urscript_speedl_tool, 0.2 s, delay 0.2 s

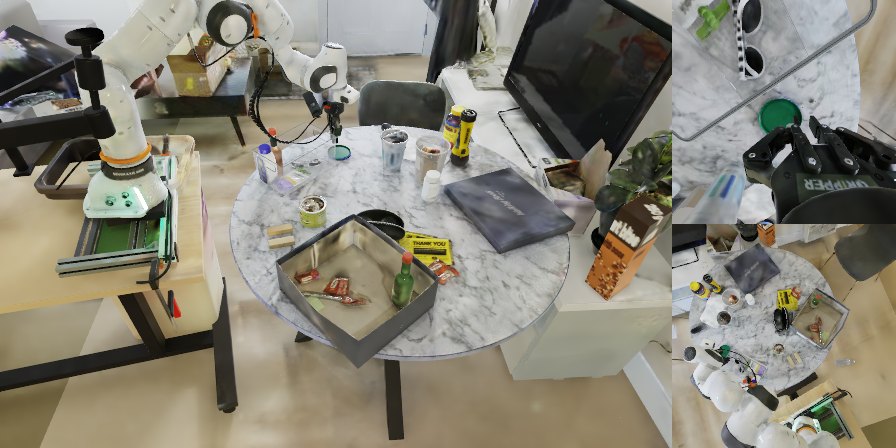R -12 859 1394, -1 100 0, -25 -1 97, 24. Camera 907, 0 68 73, 100 1 0

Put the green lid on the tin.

speedl(in_tool([0.000, 0.000, 0.000, 0.00, 0.00, 0.00]), a=5)
rq_move(185)
